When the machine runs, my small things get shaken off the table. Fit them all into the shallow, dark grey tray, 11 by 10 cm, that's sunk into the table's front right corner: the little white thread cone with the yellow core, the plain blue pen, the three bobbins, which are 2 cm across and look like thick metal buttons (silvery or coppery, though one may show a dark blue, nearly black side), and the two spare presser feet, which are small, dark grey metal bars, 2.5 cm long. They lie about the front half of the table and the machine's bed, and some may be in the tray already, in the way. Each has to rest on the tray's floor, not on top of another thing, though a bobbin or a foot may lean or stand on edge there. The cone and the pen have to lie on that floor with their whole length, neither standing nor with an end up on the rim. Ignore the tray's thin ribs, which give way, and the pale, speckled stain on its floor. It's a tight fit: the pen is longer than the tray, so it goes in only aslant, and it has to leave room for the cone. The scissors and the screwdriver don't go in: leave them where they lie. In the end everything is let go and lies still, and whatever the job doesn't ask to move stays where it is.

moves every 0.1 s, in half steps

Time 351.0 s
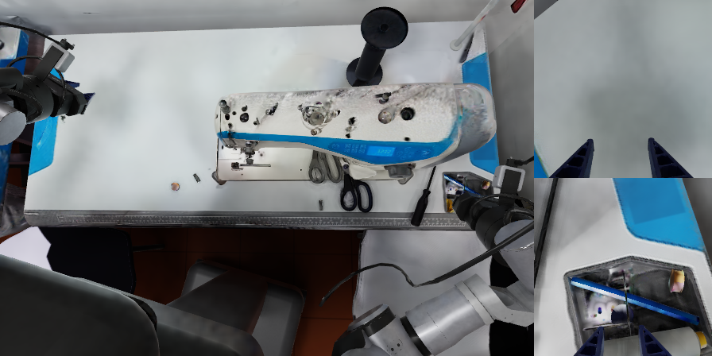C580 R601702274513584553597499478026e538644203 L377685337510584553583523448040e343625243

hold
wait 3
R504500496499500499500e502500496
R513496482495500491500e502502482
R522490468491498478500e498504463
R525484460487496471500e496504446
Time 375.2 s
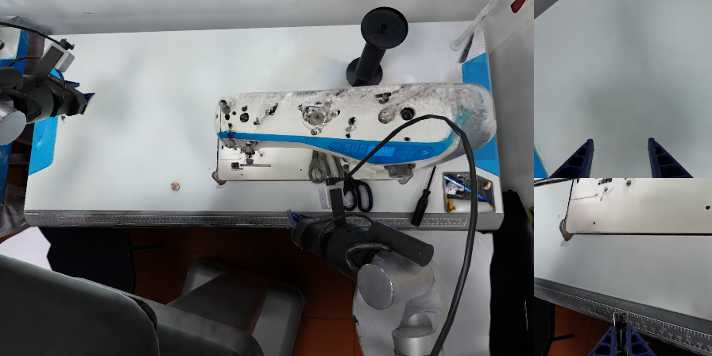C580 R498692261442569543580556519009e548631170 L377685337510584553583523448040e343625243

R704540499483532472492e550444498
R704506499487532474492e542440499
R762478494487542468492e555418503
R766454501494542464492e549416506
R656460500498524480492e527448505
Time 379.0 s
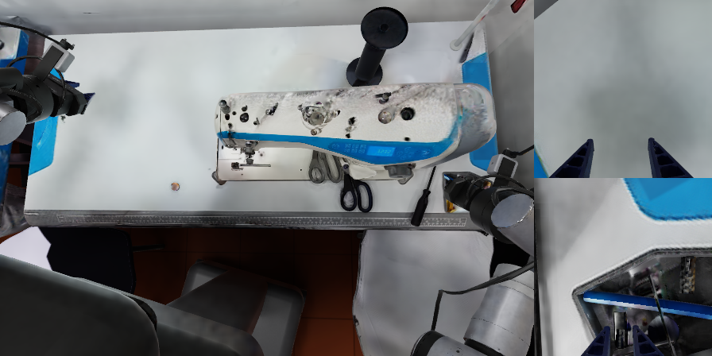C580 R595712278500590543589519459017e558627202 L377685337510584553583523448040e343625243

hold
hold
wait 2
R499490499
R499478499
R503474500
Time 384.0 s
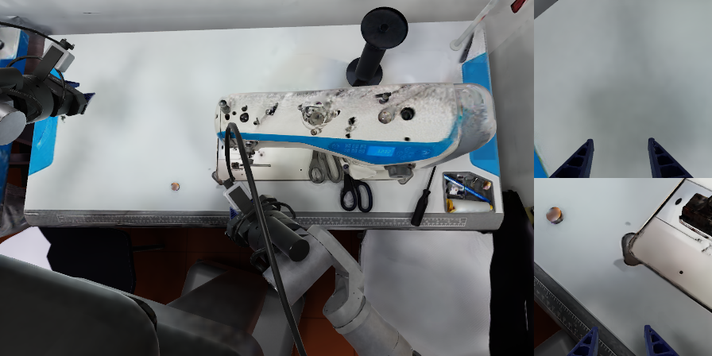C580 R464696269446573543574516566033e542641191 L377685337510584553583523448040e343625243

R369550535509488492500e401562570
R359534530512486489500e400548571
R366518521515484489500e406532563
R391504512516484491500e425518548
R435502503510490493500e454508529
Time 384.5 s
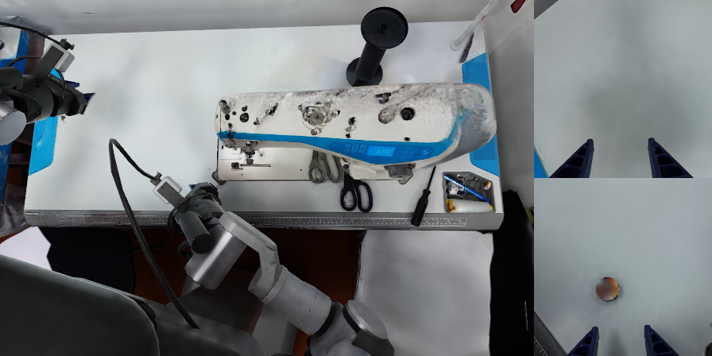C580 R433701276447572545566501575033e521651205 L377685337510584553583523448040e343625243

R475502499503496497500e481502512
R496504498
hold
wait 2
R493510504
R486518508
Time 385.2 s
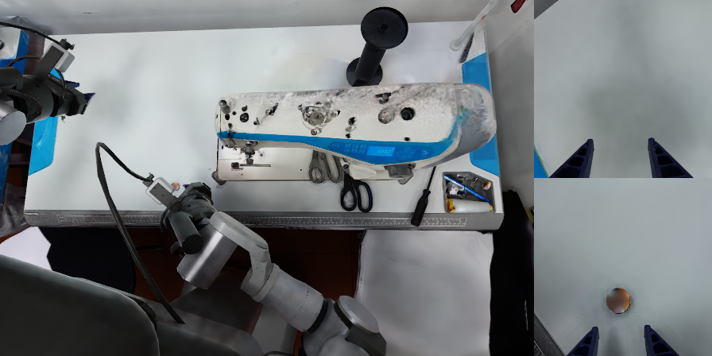C580 R430703276447572545565500576033e518652207 L377685337510584553583523448040e343625243

R486518508
R487518509e495496524
R485518511e496496528
R487516509
R488514508
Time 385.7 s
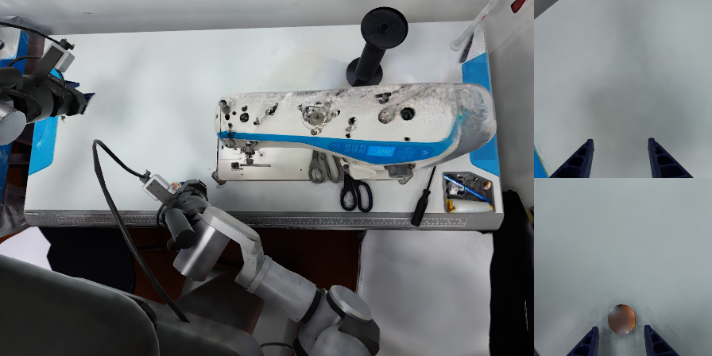C580 R426707279447572545565500576033e516651211 L377685337510584553583523448040e343625243

R490514510
R493510507
R496506504e506494521
R499502501500498500466e508494520
R503502500501498499466
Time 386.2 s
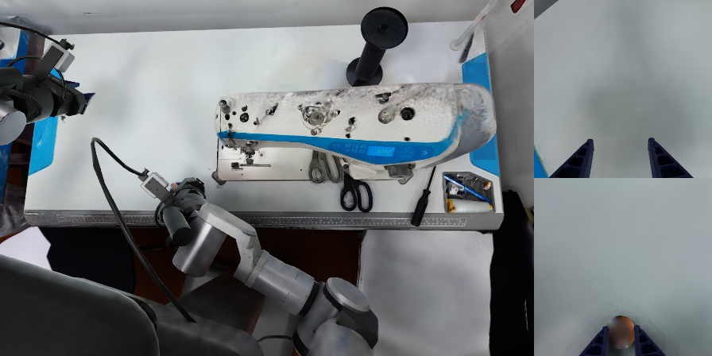C580 R424709280447572545565500576019e515650214 L377685337510584553583523448040e343625243

R501502501500500500481
R501502501500500500482
R503502500499500499482
R504490499
R506478497
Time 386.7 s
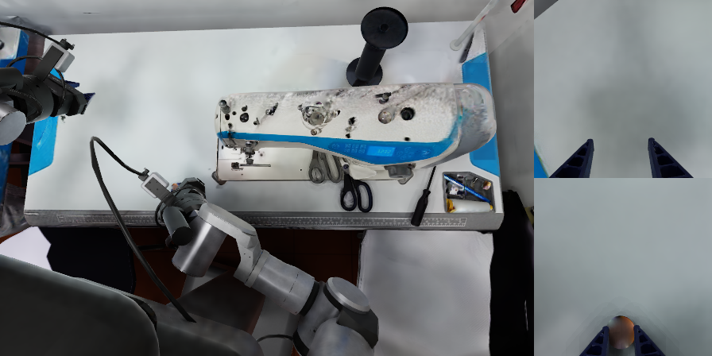C580 R425708279448573545565500576019e516650214 L377685337510584553583523448040e343625243

R500478500
R503478497
R509476492e524492511
R510474490e526490514
R509474492
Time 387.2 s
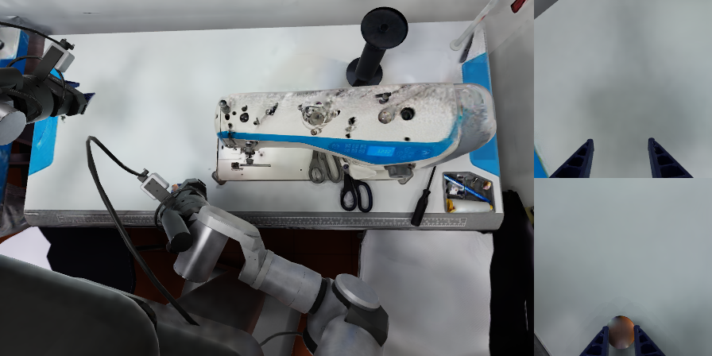C580 R427703278448573545565500576019e519649216 L377685337510584553583523448040e343625243

R503484494
R499492499
hold
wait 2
R506496497498502504490e507502490
R523492489492504512490e522504465
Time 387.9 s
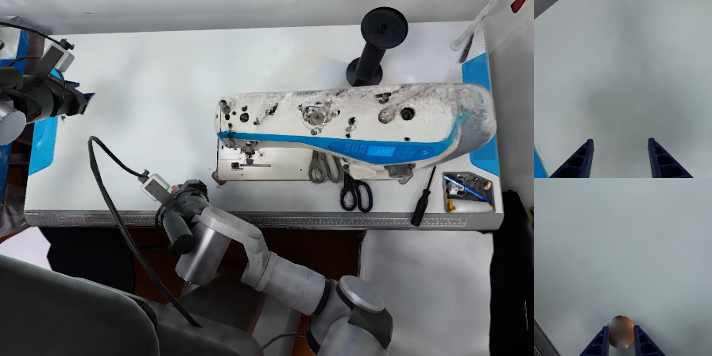C580 R428701277447572545565501576019e520649215 L377685337510584553583523448040e343625243

R546484482489506521490e542502434
R570470481491510528490e554496409
R590454482496512531490e562486390
R604440485502514528490e561474383
R604434485508514523490e554462387
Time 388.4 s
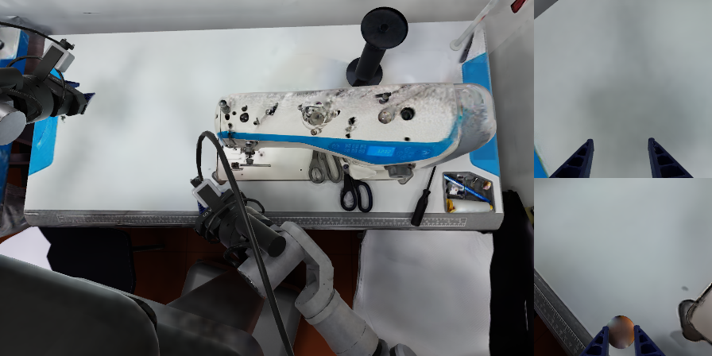C580 R449690271433558546568522570019e536646190 L377685337510584553583523448040e343625243

R595434485514512515490e545456401
R574444486512508508490e534458425
R543464490507504504490e519474455
R517484498e506490483
R504496499
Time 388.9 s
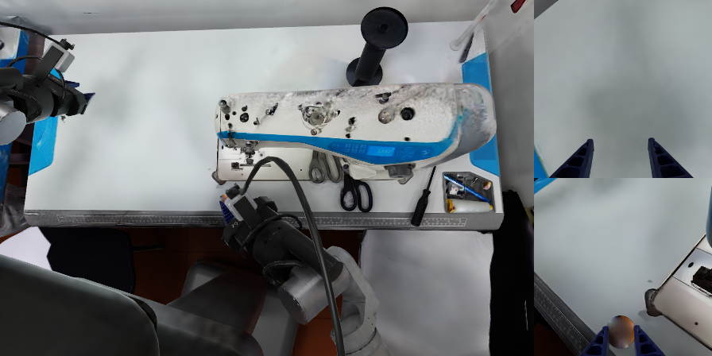C580 R462680269432551553570521568019e543638175 L377685337510584553583523448040e343625243

hold
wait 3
R524514505497506500490e504494493
R593548515489522497490e518478478
R688586519476544492490e534454463
R773596517473562489490e545434455
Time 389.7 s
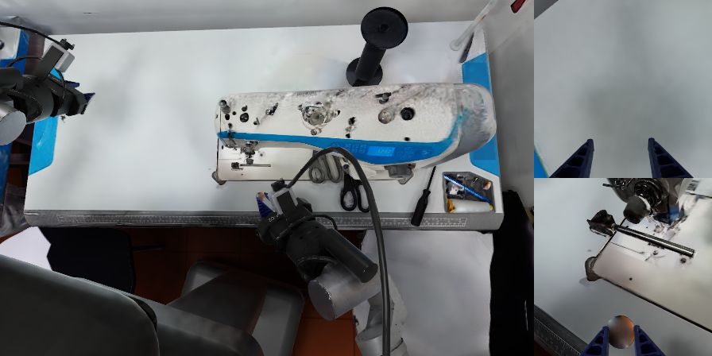C580 R489691272446558561583526548019e547632170 L377685337510584553583523448040e343625243

R831576506478574485490e550420454
R708538497489544488490e528450474
R708510489495544486490e525450480
R775486481498560486490e532432476
R778468476501554480490e530432483
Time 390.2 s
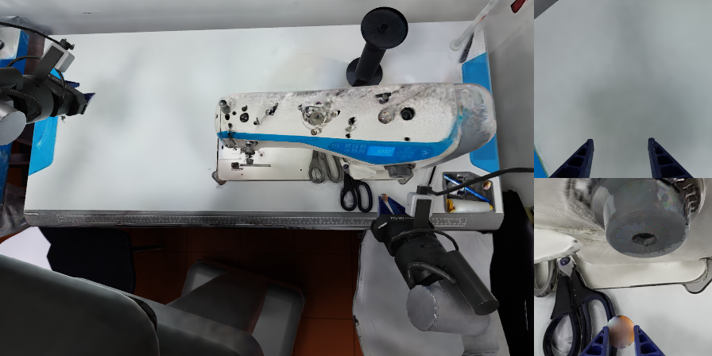C580 R551697271485567573598519503019e556616163 L377685337510584553583523448040e343625243

R672468482503532486490e516458491
R567486490500514494490e506484497
R514500495
hold
hold
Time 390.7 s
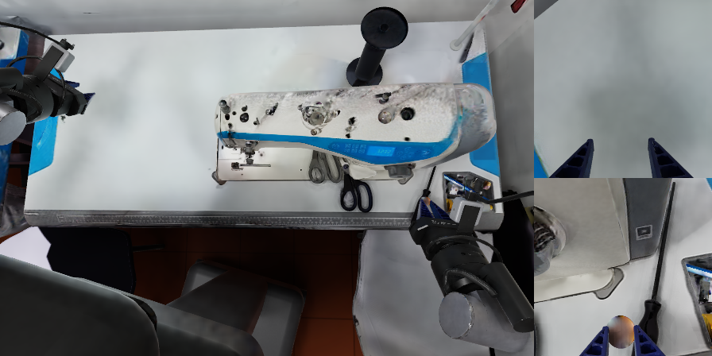C580 R573693269500567575598513488019e558612162 L377685337510584553583523448040e343625243

hold
R514502506500500497490e500508506
R552508520500506492490e499526520
R594514536498512486490e497548541
R617520547493518484490e495564562
R617524552493522487490e492568579
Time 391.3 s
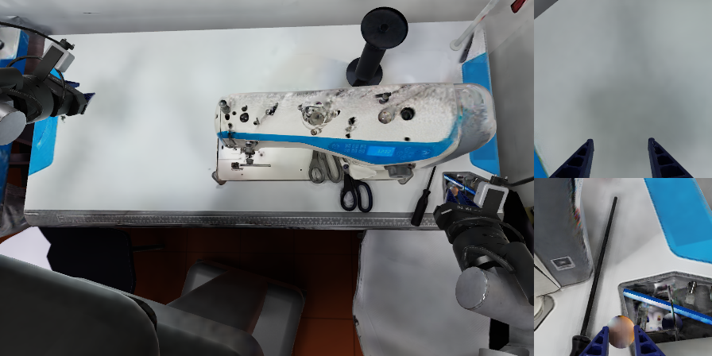C580 R589696274511569572598503481019e557620169 L377685337510584553583523448040e343625243

R596532550492522494490e490562589
R566538542489518500490e490550589
R538534535490514504490e489534576
R518522522493510504490e491520549
R505508509e496508520
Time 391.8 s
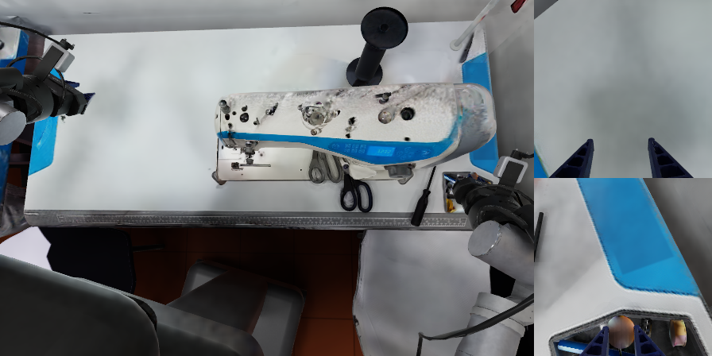C580 R605704284522574563594499467019e555631189 L377685337510584553583523448040e343625243

hold
hold
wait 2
R497514500
R496526501
R494530500
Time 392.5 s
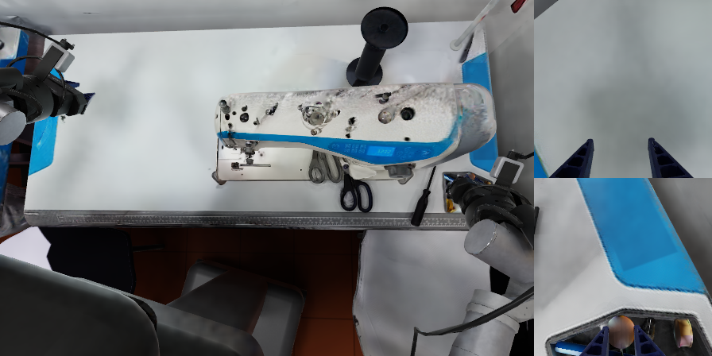C580 R605707284523575563594500466019e554632190 L377685337510584553583523448040e343625243

R497518500
R497514500
R499516501
R499516501
R500508500
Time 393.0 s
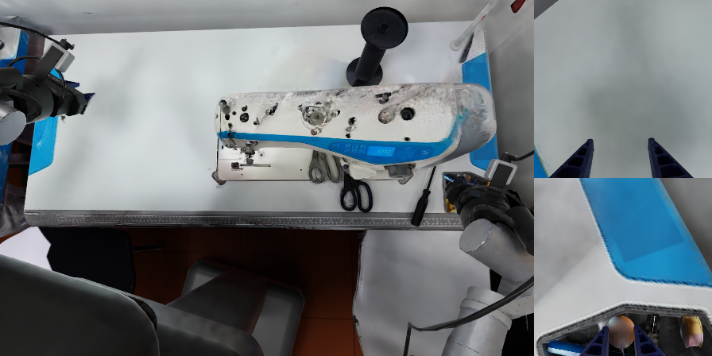C580 R605711284523575563594500466019e553633192 L377685337510584553583523448040e343625243

R499502501501498499514
R499502501500498500507
R499504499
hold
hold
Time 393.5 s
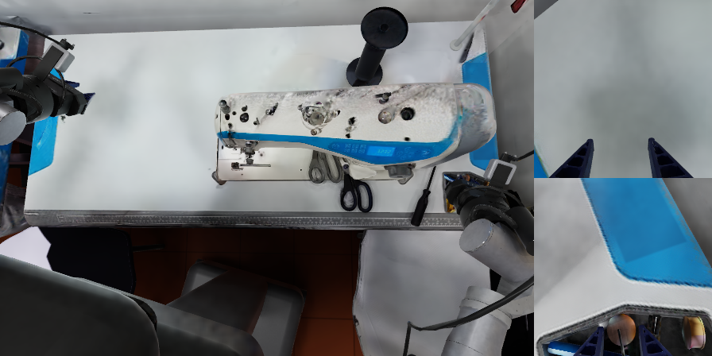C580 R604712284522575563594500467026e553633192 L377685337510584553583523448040e343625243

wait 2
R500488500
R499476499
R500476497
R500476494501500499534
R497474491500500500534
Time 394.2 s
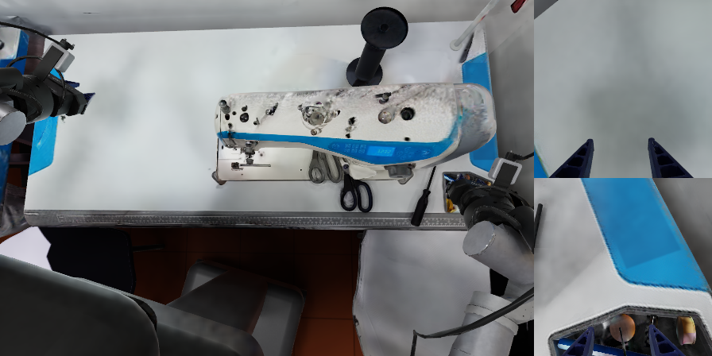C580 R604707284522574563594500467039e554632189 L377685337510584553583523448040e343625243

R497474491500500500520
R497472491
R497480491
R500490497
hold
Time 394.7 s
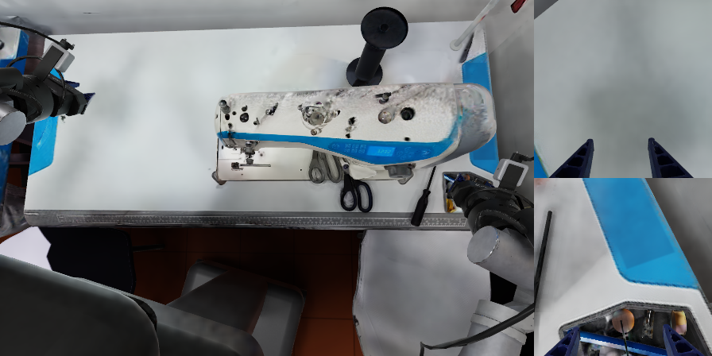C580 R603702282522574563595500467059e555630185 L377685337510584553583523448040e343625243

hold
hold
R506488483497502503500e507490490
R514462451490504507500e521466470
R516434420480504508500e536438453
R502420405473502509500e540420449
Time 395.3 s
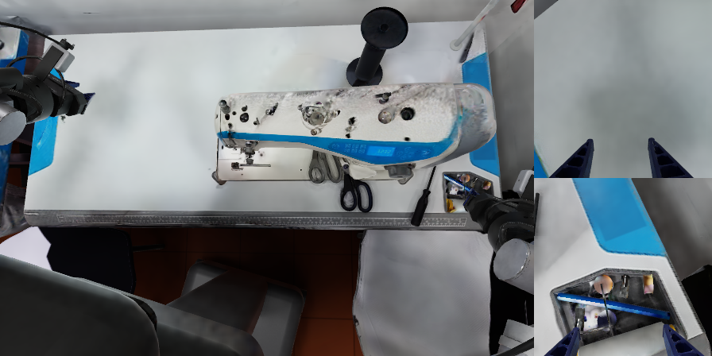C580 R605692270519582554593501464059e559622179 L377685337510584553583523448040e343625243

R486426415471500507500e533422459
R485450446479498503500e519446477
R491480478493498501500e507478490
R497498494
hold
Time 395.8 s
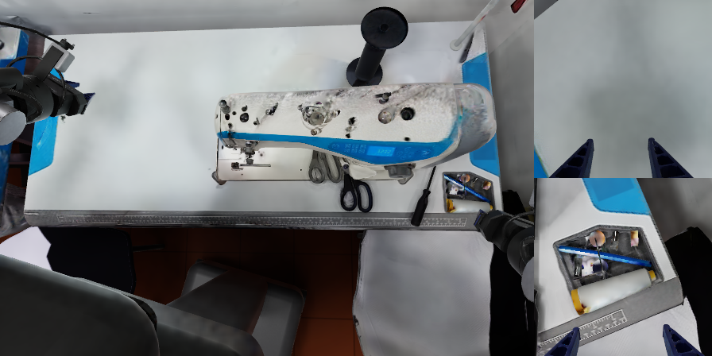C580 R603684260517588544594500465059e563612174 L377685337510584553583523448040e343625243

hold
hold
hold
hold
hold
